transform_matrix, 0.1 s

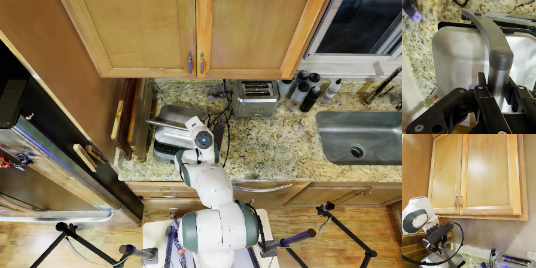R 496 -15 277, 56 -1 -83, -79 30 -54, 21. Camera -130 57 1438, 46 -6 -88, -13 -99 0
matrix: -0.251 -0.789 0.561 0.496 -0.954 0.300 -0.005 -0.015 -0.164 -0.536 -0.828 0.277; gripper: 0.021

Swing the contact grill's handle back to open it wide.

matrix: -0.233 -0.733 0.639 0.522 -0.958 0.285 -0.024 -0.027 -0.164 -0.618 -0.769 0.307; gripper: 0.000
